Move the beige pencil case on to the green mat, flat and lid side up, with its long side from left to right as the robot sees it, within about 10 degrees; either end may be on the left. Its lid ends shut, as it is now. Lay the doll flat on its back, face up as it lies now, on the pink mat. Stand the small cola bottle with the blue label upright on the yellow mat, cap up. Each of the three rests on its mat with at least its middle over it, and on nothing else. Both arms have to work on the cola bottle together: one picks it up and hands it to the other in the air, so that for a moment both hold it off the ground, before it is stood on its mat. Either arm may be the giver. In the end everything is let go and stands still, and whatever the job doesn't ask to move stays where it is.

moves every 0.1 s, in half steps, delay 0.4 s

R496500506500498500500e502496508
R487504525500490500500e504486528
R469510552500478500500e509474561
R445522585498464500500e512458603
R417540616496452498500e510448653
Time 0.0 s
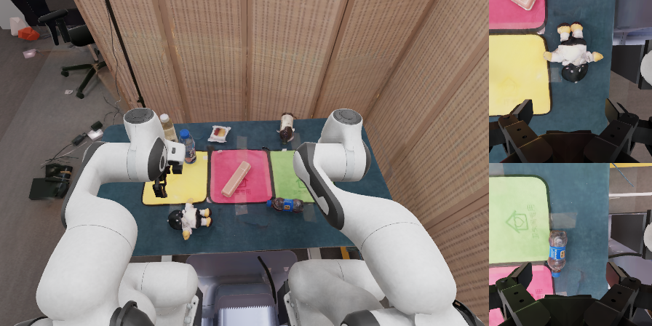C557 R567710360502600500501500400085e566624243 L437711357498600497503497400085e442624240

R392562640492442498500e499444698
R367586655490434497500e485452732
R345612660490428497500e466470755
R327636655490426497500e445494761
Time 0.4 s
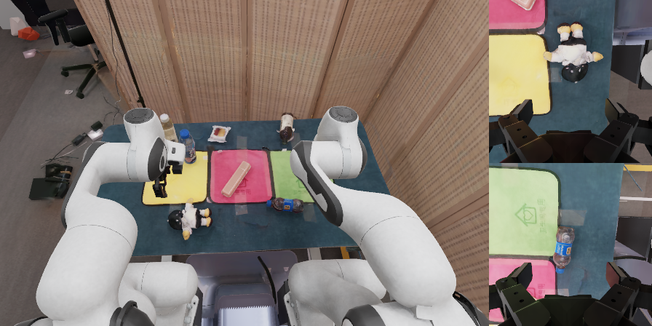C557 R563710366502600504512503401085e567622248 L437711357498600497503497400085e442624240

R374610611490448497500e451506696
R366620597492448498500e440526685
R359626584494444500500e430542670
R342638575496438502500e421558664
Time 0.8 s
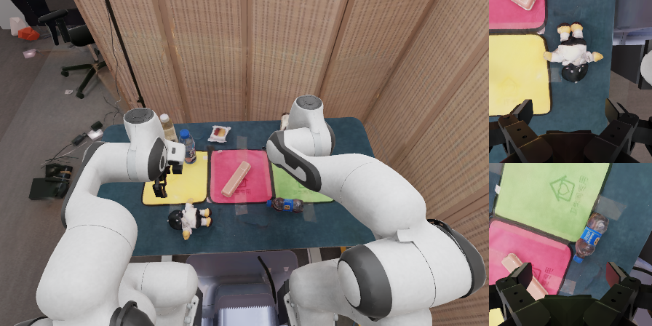C557 R547717383501600504540504409085e568616269 L437711357498600497503497400085e442624240

R336650561496440500500e413570655
R351650546496448500500e412576639
R384632536496458500500e424572612
R424596528498472500500e446556579
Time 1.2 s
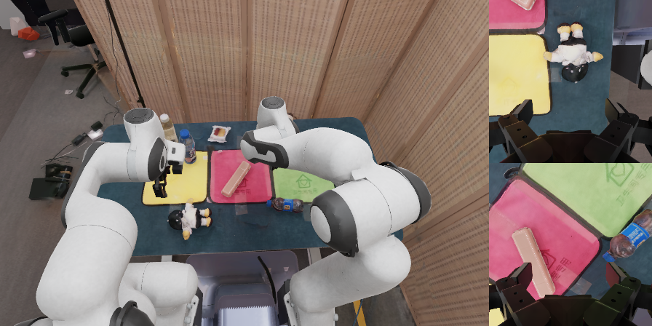C557 R526735398501600502566501425085e560618297 L437711357498600497503497400085e442624240

R463554524500484500500e469536546
R489520519500492500500
R499502514
R501498510
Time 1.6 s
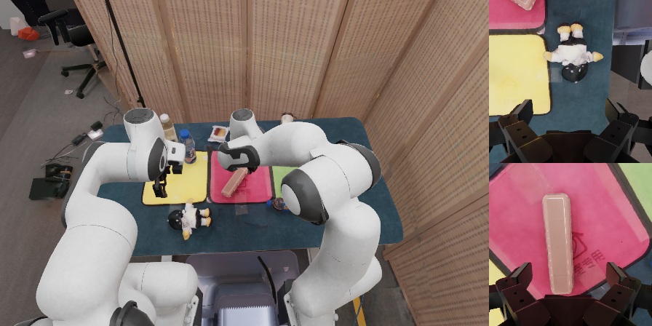C557 R500757404499600500585501448085e548627317 L437711357498600497503497400085e442624240

R504502506
R506504502
R506504502
R504504500
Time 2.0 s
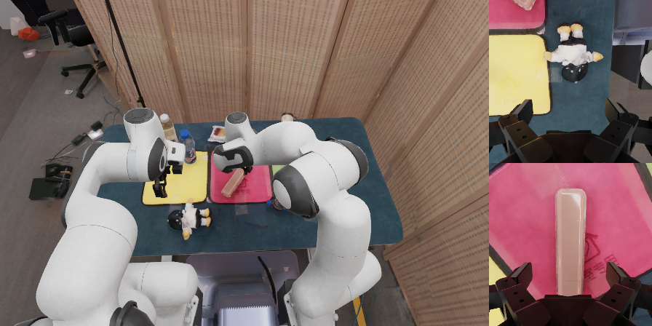C557 R497761406499600500587501452085e544631321 L437711357498600497503497400085e442624240

R502504500
R500504500
hold
hold
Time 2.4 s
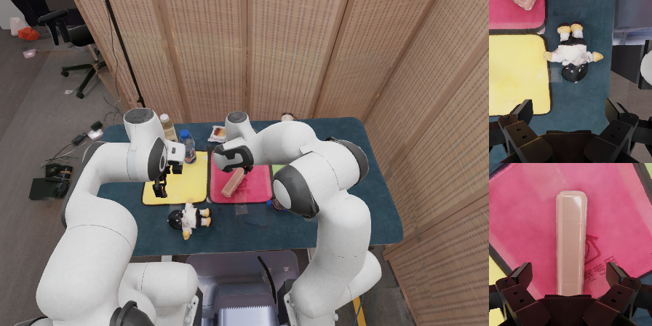C557 R497761406499600501588501452085e544631321 L437711357498600497503497400085e442624240

hold
hold
hold
hold
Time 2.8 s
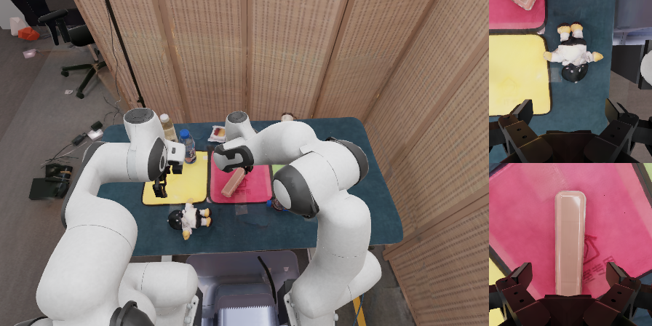C557 R497761406499600500588501452085e544631321 L437711357498600497503497400085e442624240

hold
hold
hold
R500518496500502500500
R498536494500504500500
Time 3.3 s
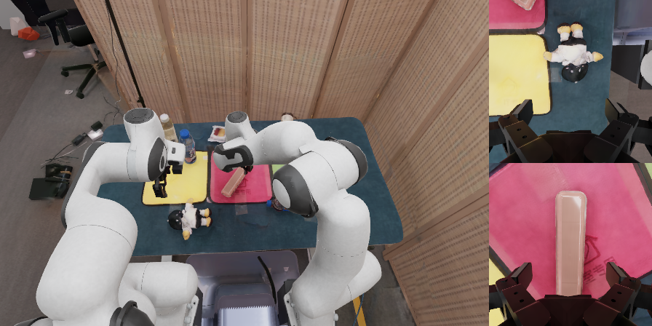C557 R497762406499600500588500452085e544631322 L437711357498600497503497400085e442624240

R498556494
R496570498
R496570500
R496566502504504500500
R496554504504504500500
R496542506504504500500
R494530508506504500500
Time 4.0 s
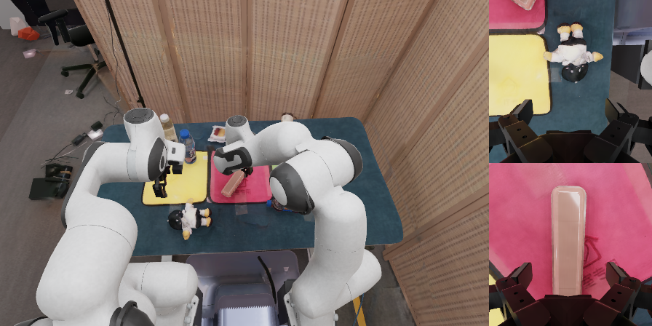C557 R498769405500600498588499452085e543634325 L437711357498600497503497400085e442624240

R494524508506504500500
R496518508506504500500
R496514506506504500500
R496508506506504500500
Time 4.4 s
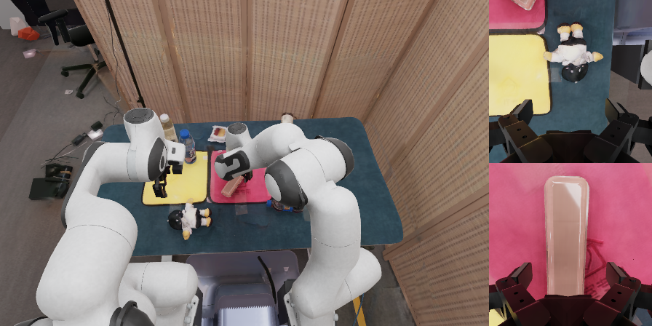C557 R498778405500600498588499452085e541638329 L437711357498600497503497400085e442624240

R496504506506504500500
R496502506504504500500
R498500506504504500500
R498500504504504498460
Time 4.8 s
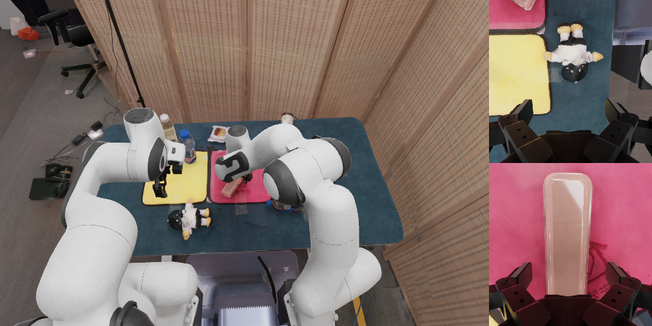C557 R498780405500600498588499452085e540639330 L437711357498600497503497400085e442624240

R498502502504502498460
R500502500502502498460
R500502498500500500460
R502502498500500500460
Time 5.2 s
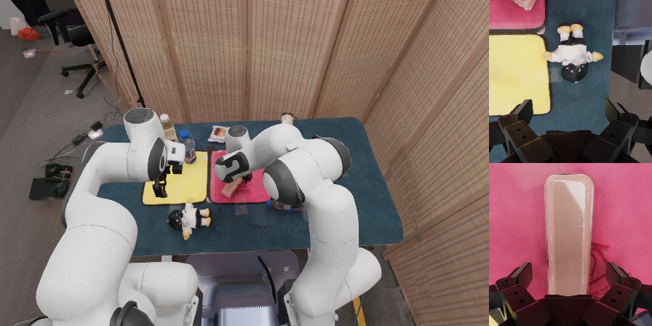C557 R497781405499600499588500452085e540640331 L437711357498600497503497400085e442624240

R504502498500500500460
R502502498500500500460
R502502498500500500460
hold
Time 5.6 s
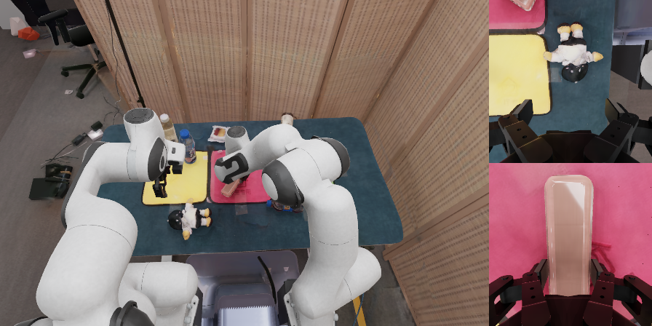C557 R497781406499600500587501450048e539640331 L437711357498600497503497400085e442624240

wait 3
R502480498
R502460498
R502440498
R502422498
R502426496
R504438492
R505454488
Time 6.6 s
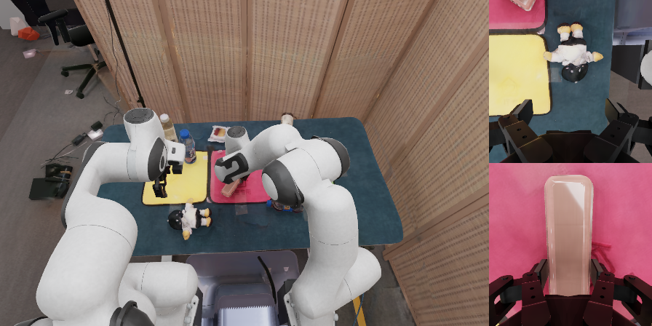C557 R497781406499600500587501450048e539640331 L437711357498600497503497400085e442624240

R507468486
R507474484
R507474484
R505474488
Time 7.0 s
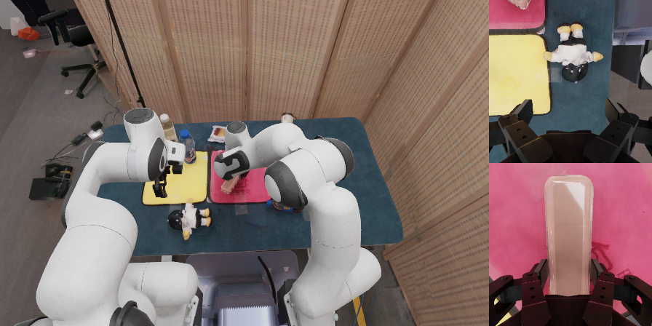C557 R496774408499600502587502450048e541637328 L437711357498600497503497400085e442624240

R503476490
R500484494
R500494496
hold
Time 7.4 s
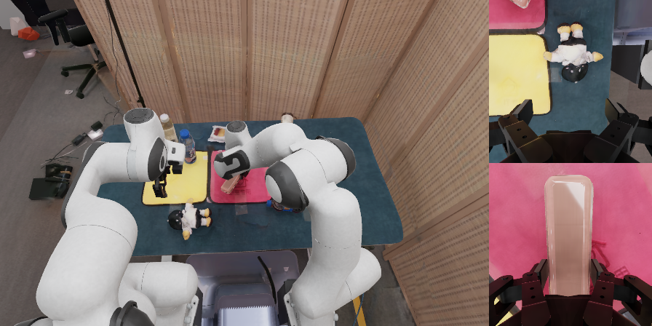C557 R497773407500600501587501450048e541636327 L437711357498600497503497400085e442624240

R498508500
R496508502
R496506504
R494506506
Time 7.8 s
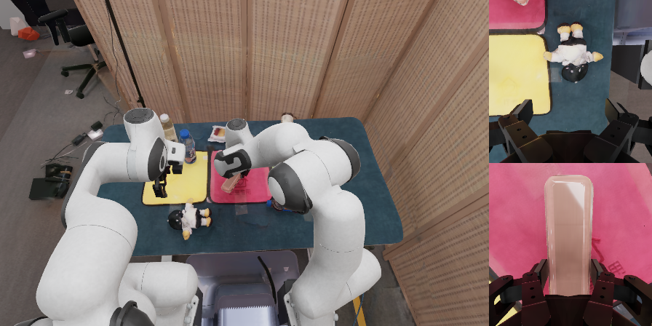C557 R497770406500600500587500450048e542634325 L437711357498600497503497400085e442624240

R494506506
R494506506
R496506506
R496506506
R498506506
R498504506
R496504506
R496502506
R496502506
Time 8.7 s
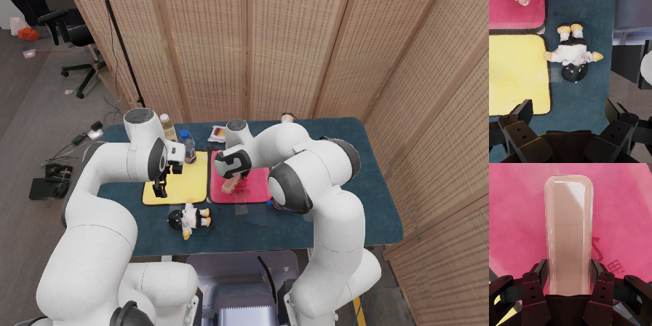C557 R497770405500600500587500450048e542634325 L437711357498600497503497400085e442624240

R498500504
hold
hold
hold
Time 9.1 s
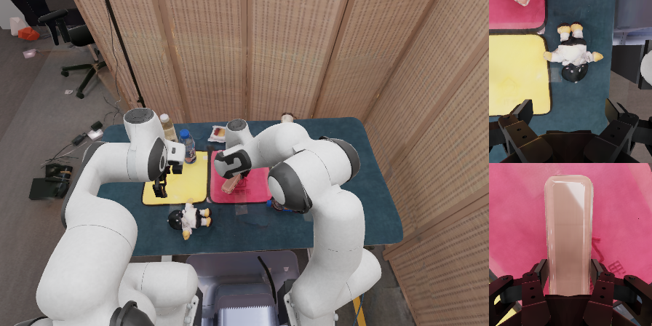C557 R497771405500600500587500450048e542634325 L437711357498600497503497400085e442624240

hold
R522498501500508500490
R546498503500516500490
R572496504500526500490
R592496503500532498490
R600492500500536498490
R601488494500538498490
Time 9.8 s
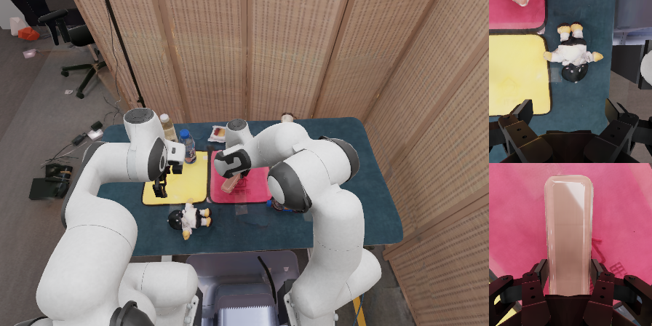C557 R498771406499600500586501449048e542635326 L437711357498600497503497400085e442624240

R599482489502538500490
R597476487502538500490
R595474485502538500490
R595474483502538498490
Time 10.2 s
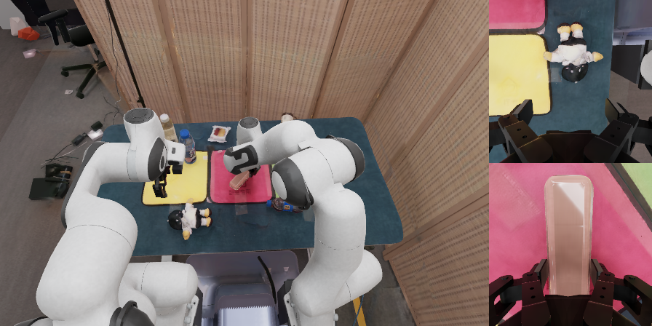C557 R510773410500600499579500438048e545635327 L437711357498600497503497400085e442624240

R595474483502538498490
R593476483500540500490
R593476483500540500490
R593476485502538500490
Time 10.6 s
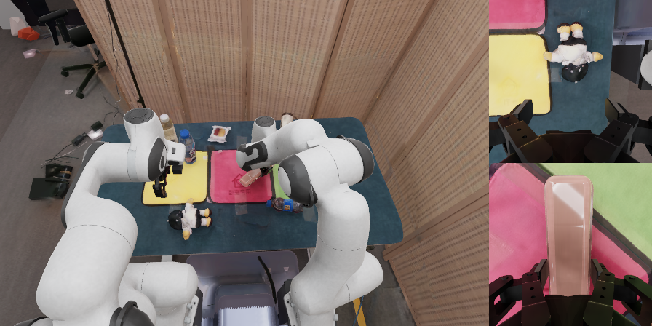C557 R524773412499600500567500426048e549633327 L437711357498600497503497400085e442624240

R593476485502538500490
R591476485502538500490
R589476485500540500490
R589478487500540500490
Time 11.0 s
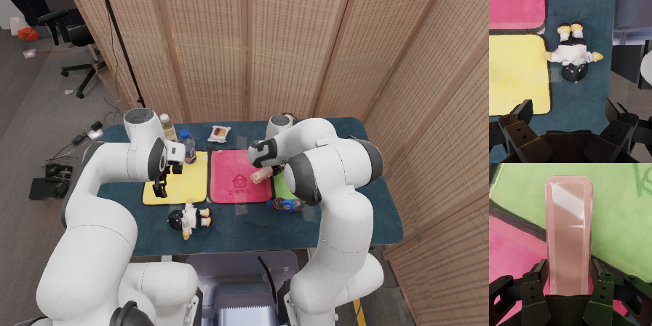C557 R537772413500600500555500416048e552632327 L437711357498600497503497400085e442624240

R587478487500538500490
R587478487500538500490
R585484487500538500490
R581490486500538502490
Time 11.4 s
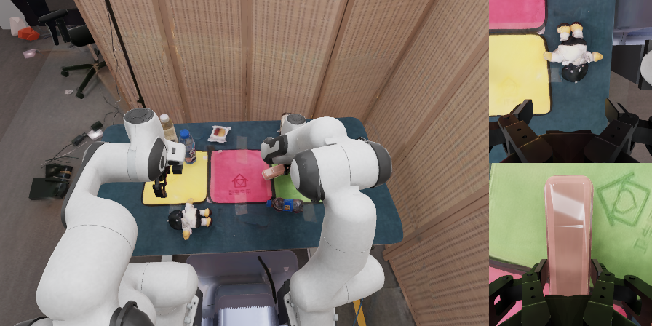C557 R551771414500600500539500408048e556632327 L437711357498600497503497400085e442624240

R555490485500530502490
R543506486500524500490
R531520488498520500490
R525528489498518500490
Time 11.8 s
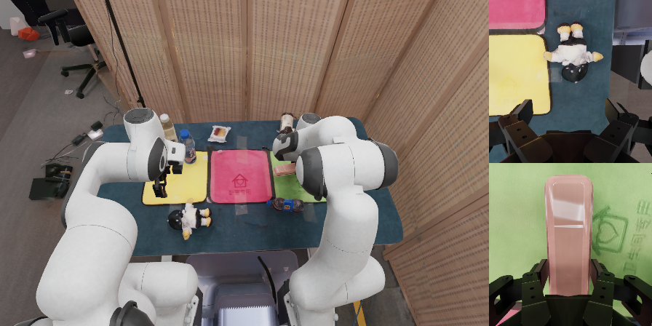C557 R565771415501600501523500403048e560631327 L437711357498600497503497400085e442624240

R519526491500514498490
R512528495500510498490
R504526496500508498490
R500524496500506500490
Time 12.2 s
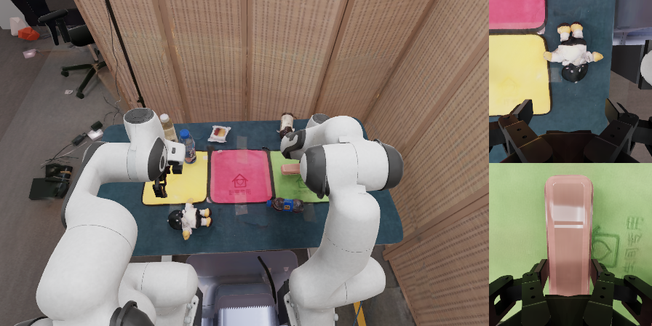C557 R574772415499600501511501401048e562632328 L437711357498600497503497400085e442624240

R500520498500506500490
R498518500
R498518500
R498518502
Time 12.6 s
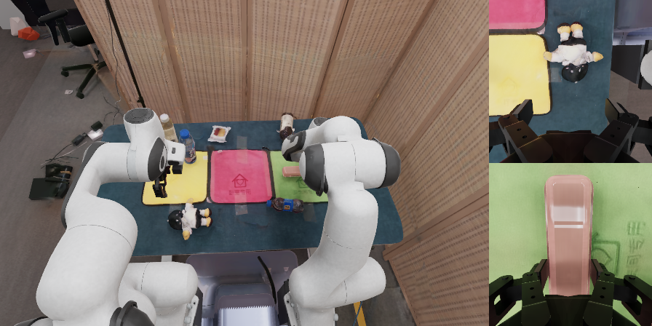C557 R576775414500600500508500400048e562633330 L437711357498600497503497400085e442624240

R498516502
R498514502
R498508504
R500504504
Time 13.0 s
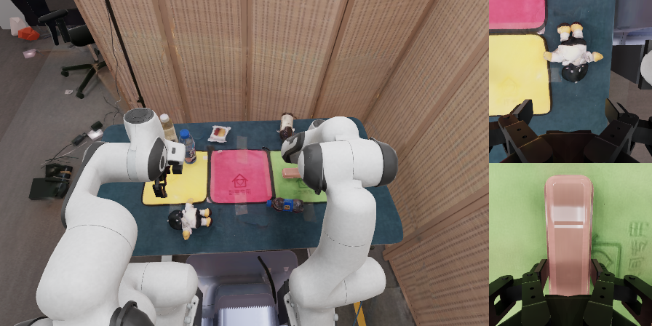C557 R577779413500600500507500400048e562635332 L437711357498600497503497400085e442624240

R500502504500502500537
R500500504500502500537
R498500502500502500537
R498500502500502500530
